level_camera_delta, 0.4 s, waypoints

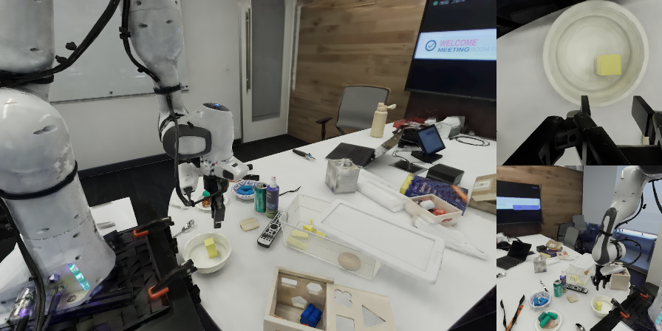R -101 468 589, -7 100 -2, -27 0 96, 46. Camera 628, 0 43 90, 100 1 0

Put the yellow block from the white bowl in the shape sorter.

R481519510500495499499
